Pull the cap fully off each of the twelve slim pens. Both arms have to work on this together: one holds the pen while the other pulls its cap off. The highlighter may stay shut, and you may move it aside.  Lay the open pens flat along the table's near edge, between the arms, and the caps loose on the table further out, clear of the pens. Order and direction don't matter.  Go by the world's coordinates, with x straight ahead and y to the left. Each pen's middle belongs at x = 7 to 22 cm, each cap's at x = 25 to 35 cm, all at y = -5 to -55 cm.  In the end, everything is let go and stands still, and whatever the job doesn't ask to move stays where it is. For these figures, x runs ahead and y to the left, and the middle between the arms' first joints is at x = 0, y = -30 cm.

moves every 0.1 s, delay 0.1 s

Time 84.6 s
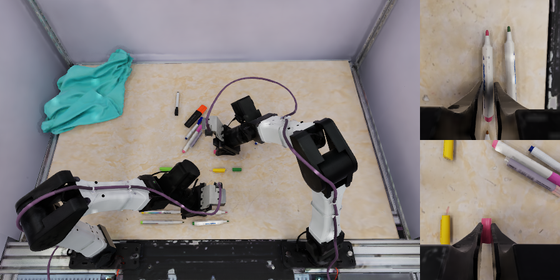C560 R499736376424565501501499600011 L494739326568574497499497400012

R503512489496500499490 L504501502503499497490
R503511489496500499490 L503500502502499497490
R504511488496500498490 L502501501502499498490
R504511488495500498490
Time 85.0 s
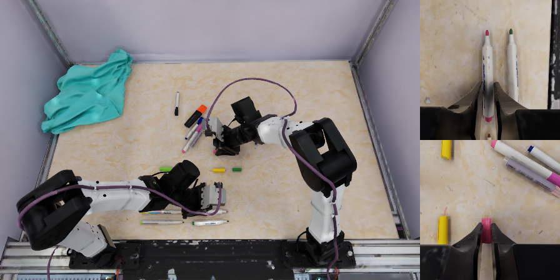C560 R499737376423564502501498600011 L494739327569572498499498400012

R504510489495500498490
R502506493497500499490
R501504494 L502499501
R501502496
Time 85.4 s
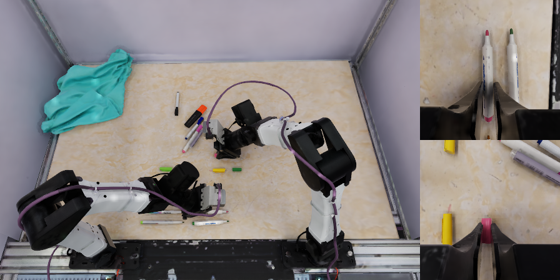C560 R500739374424565500501501600011 L495740327569572499500499400012

R500499498
hold
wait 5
R500499500500500500514 L499500499500500500514
R500499500500500500514 L499500499500500500512
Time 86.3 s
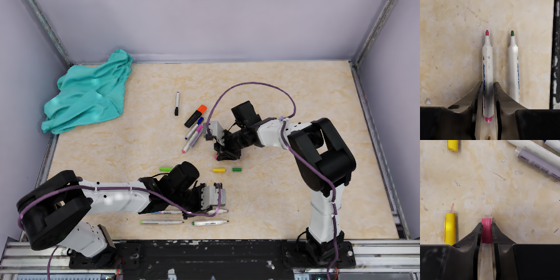C560 R500740373424566499501502600011 L495740327570572500500500400012

R500499500500500500513 L499500499500500500511
hold
hold
hold
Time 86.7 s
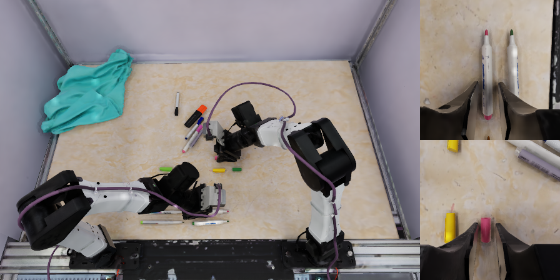C560 R500740373424565499501502600024 L495740327570572499500499400023

hold
R498481505502500501500 L506479504502500497500
R495464509504500502500 L512460508504500494500
R499447506504502502500 L512460508504500494500
R503433506505504503500 L512466509504500494500
R516440497505509502500 L507483505502500497500
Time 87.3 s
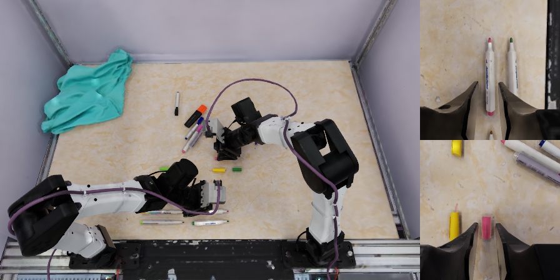C560 R500734373424565499501503600024 L497733328573568502500503400023

R528457490502513500500 L501496501
R546481479500521498514 L504484507499499501500
R561501471496526496514 L507471512499498501500
R568509470496530496511 L514467529500494500500
